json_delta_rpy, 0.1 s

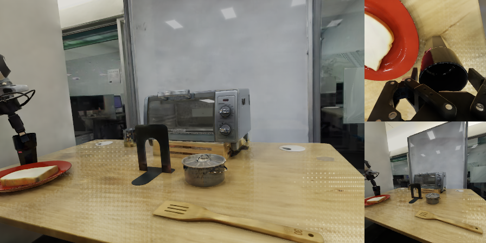R 523 455 107, 22 -10 -97, 39 92 -1, 88. Camera 87 -471 245, 87 47 -13, 47 -88 -7

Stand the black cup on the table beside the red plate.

{"arm": {"position": {"x": 0.6, "y": 0.8, "z": 0.0}, "rotation": {"roll": 0.2, "pitch": -0.1, "yaw": 0.0}, "grip": 0.54}}
